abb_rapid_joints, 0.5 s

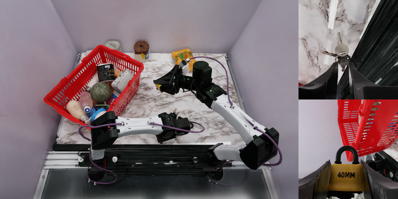R joints 28 75 65 -7 -36 72, 278 -10 320, 40 89 -24, 1 -27 -96, 47. L joints -77 108 82 -57 -8 -3, 105 -24 73, 17 -9 -98, -95 -30 -13, 17. Camera -147 38 932, 49 -1 -87, 0 -100 1
T_ROB_R: MoveAbsJ [27.8,75.2,65.0,-7.2,-36.5,72.0], vmax, fine, tool0;
T_ROB_R: g_MoveTo 46.6;
T_ROB_L: MoveAbsJ [-76.6,107.8,82.3,-57.2,-8.0,-3.4], vmax, fine, tool0;
T_ROB_L: g_MoveTo 16.6;

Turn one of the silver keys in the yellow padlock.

T_ROB_R: g_MoveTo 0.1;
T_ROB_L: MoveAbsJ [-81.8,98.2,67.6,-32.3,-28.3,8.9], vmax, fine, tool0;
T_ROB_L: g_MoveTo 0.0;
